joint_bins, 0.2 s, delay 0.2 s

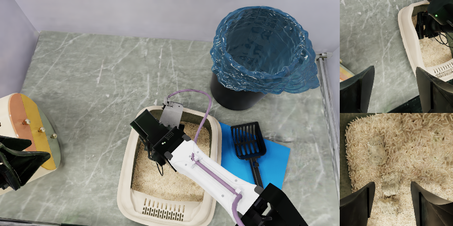R joints 50 123 90 -38 16 53, 314 34 31, 41 6 -91, -9 -99 -10, 54. L joints 24 55 73 -65 46 20, 227 280 308, 73 -47 -50, -38 -88 27, 59. Camera 156 -5 770, 34 3 -94, 8 -100 0

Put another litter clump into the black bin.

128 128 128 128 128 128 163 128 128 128 128 128 128 177
